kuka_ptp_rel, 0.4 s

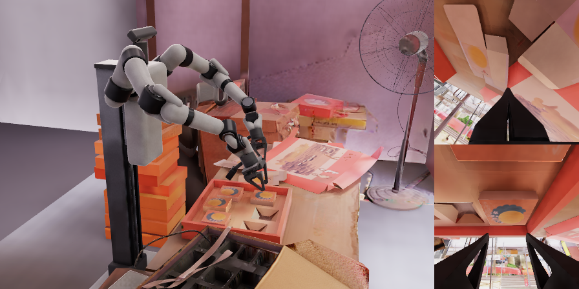R joints -61 38 -74 -85 -77 -25 -36, 540 -133 98, 52 4 -86, -8 100 0, 61. L joints -38 63 -55 -104 -64 -27 -28, 457 191 67, 38 -29 -88, -19 91 -38, 0. Camera 906 -1661 824, -32 88 -34, 94 34 0

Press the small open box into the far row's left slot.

R: PTP_REL {A1 1.23, A2 -0.69, A3 -0.10, A4 0.84, A5 -1.16, A6 0.66, A7 0.43}
R: GRIP(60.4)
